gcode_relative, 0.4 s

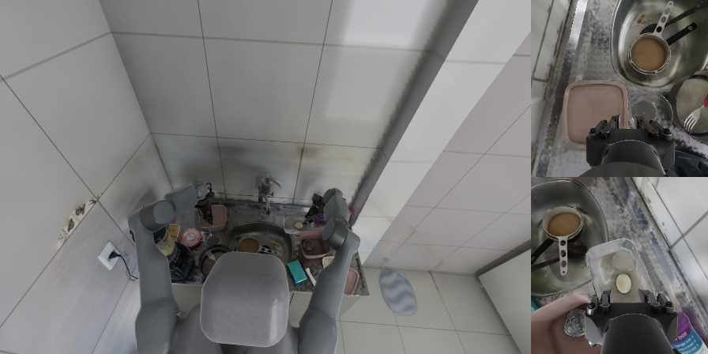R 688 -289 225, 12 33 -94, 94 -33 1, 54. L 605 264 266, 3 -13 -99, -97 -23 0, 30. Camera -97 -69 1400, 69 3 -72, 7 -100 3

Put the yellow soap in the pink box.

T1 G91 G1 X4.6 Y10.7 Z-19.5 A-2.7 B1.0 C0.9 S53.4
T2 G91 G1 X0.0 Y0.0 Z0.0 A0.0 B0.0 C0.0 S29.9
